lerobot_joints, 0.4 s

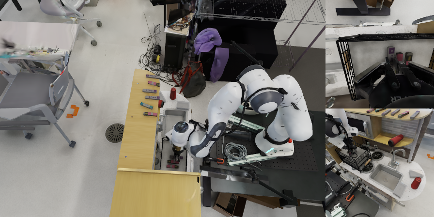R joints 2 36 10 -124 -3 160 12, 541 145 155, 0 11 -99, -2 99 11, 18. Camera 572 594 1469, 6 -51 -86, -99 -12 0
{"j1.pos": 1.9, "j2.pos": 36.0, "j3.pos": 10.5, "j4.pos": -123.6, "j5.pos": -2.7, "j6.pos": 160.2, "j7.pos": 12.0, "grip.pos": 21}

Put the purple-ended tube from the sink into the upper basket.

{"j1.pos": 1.8, "j2.pos": 36.4, "j3.pos": 10.6, "j4.pos": -123.4, "j5.pos": -2.8, "j6.pos": 160.5, "j7.pos": 11.8, "grip.pos": 0}
